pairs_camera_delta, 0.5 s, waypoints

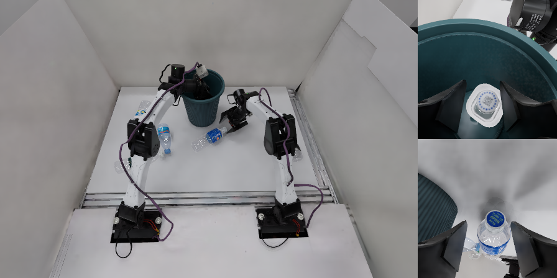R 91 -68 985, -30 39 87, 55 82 -17, 63. L 5 -234 900, 92 -9 39, 29 82 -50, 52. Camera 854, 1 -52 -86

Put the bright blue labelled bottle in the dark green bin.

R: position x=-1 y=+14 z=+12 rotation rx=-2.1 ry=+0.5 rz=-0.3 grip=-2 | L: position x=+0 y=+1 z=+2 rotation rx=-0.1 ry=+0.0 rz=+0.0 grip=+1
